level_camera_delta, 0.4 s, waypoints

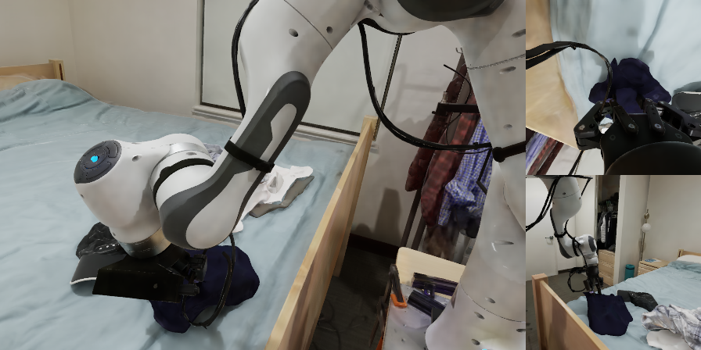R -116 488 529, 22 90 38, -97 16 20, 49. Camera 581, 4 42 91, 100 -9 0

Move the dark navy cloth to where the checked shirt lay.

R496473496500500500501
